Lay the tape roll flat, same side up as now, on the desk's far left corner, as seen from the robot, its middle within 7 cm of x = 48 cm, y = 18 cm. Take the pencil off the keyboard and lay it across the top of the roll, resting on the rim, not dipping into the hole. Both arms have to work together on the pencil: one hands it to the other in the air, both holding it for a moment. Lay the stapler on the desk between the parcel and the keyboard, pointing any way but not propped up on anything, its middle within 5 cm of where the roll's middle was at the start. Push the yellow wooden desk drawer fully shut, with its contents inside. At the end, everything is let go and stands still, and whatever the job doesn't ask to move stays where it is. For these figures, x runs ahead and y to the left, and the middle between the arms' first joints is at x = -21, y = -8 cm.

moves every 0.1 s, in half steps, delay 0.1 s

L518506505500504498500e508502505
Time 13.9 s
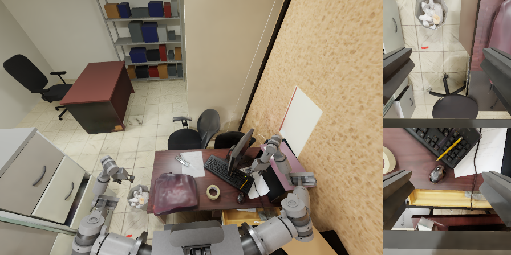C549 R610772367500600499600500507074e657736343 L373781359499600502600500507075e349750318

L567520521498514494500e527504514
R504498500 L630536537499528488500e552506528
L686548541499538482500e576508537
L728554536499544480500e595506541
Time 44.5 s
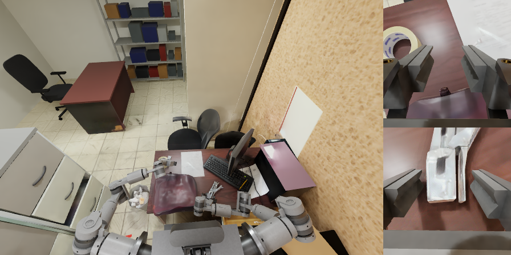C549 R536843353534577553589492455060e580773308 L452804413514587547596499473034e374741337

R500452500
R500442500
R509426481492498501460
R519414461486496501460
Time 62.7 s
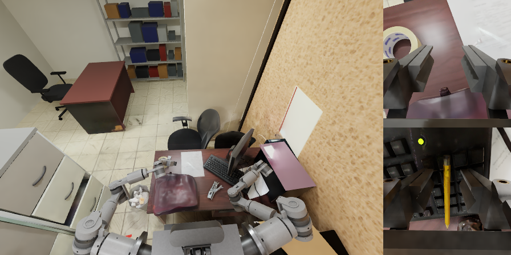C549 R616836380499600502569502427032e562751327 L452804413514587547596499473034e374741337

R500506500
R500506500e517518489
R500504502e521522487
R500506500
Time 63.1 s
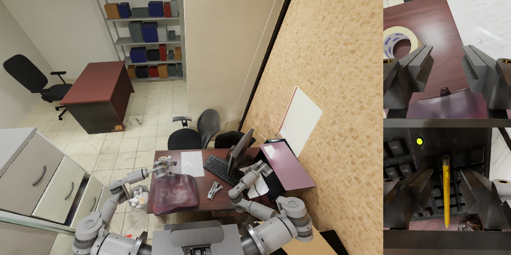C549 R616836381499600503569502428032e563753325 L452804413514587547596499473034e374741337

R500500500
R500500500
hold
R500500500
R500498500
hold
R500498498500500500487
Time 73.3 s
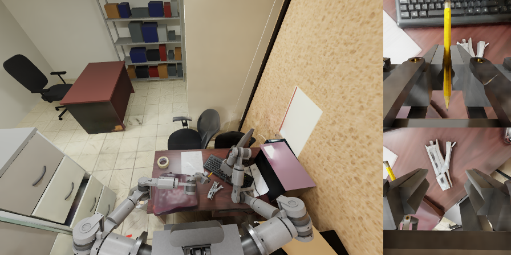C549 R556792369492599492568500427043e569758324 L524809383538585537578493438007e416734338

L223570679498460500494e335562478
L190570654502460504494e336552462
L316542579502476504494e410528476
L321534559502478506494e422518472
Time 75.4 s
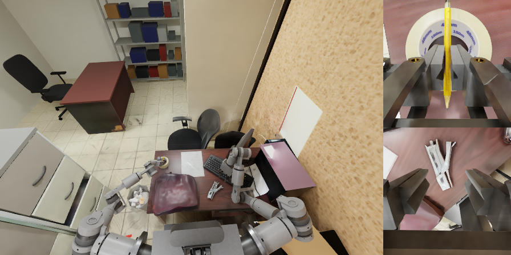C549 R556792369491599492568500427043e569758324 L422834430511585551598500478007e366751326

L500510500
L500510500
L502510498
L500510498
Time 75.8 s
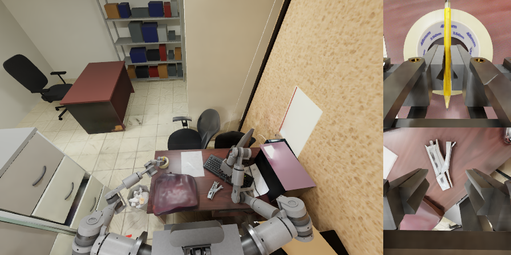C549 R556792369491599492568500427043e569758324 L422835431512585552597500478007e367751326

L498506498
L500500500
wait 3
L500502498500500500514
L500502498500500500513
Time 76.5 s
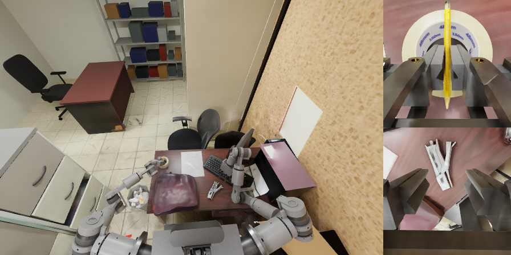C549 R556792369491599492568500427043e569758324 L423835431512585552597500477007e367751326

L496486494500500500511
L497464492
L499450488
L495442486
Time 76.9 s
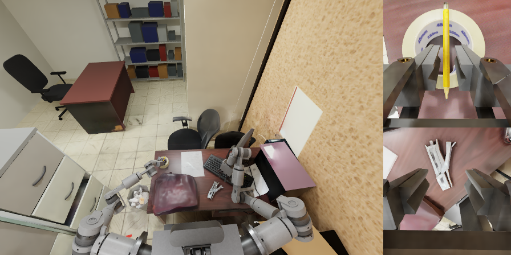C549 R556792369491599492568500427043e569758324 L423831429512585551597500477018e365751325

L488426471500500500527
L479414460500500500527
L468418446500500502517
L463426433
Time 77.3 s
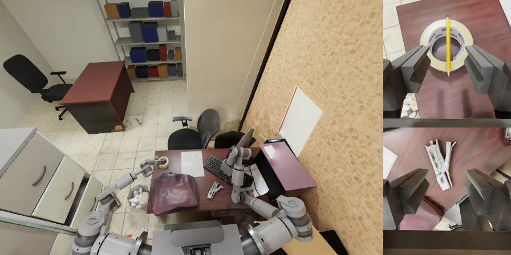C549 R556792369491599492568500427043e569758324 L420815421512585551597500477043e356748324

L461432429
L461432429
L477462460
L492492493
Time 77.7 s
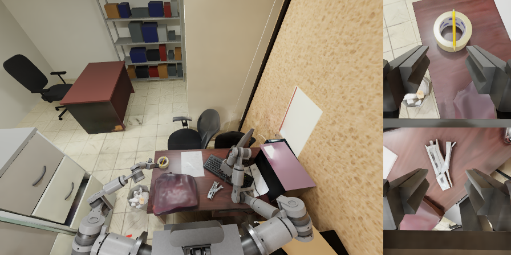C549 R556792369491599492568500427043e569758324 L413801407511585551597501477044e345745319

hold
hold
hold
hold
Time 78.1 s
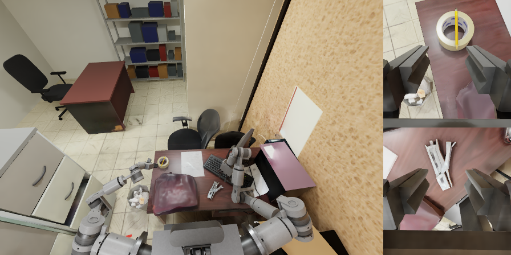C549 R556792369491599492568500427043e569758324 L412800407511585551597501477044e344745318

hold
hold
hold
hold
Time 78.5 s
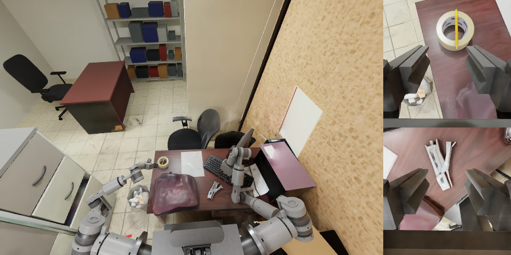C549 R556792369491599492568500427043e569758324 L412800407511585551597501477044e344745318

hold
hold
hold
hold
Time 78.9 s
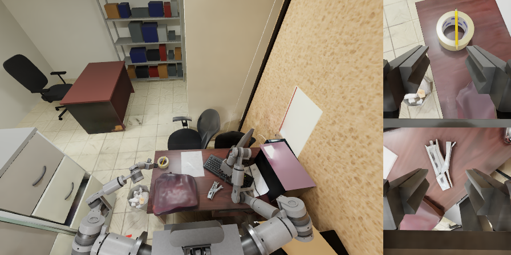C549 R556792369491599492568500427043e569758324 L412800407511585551597501477044e344745318

done
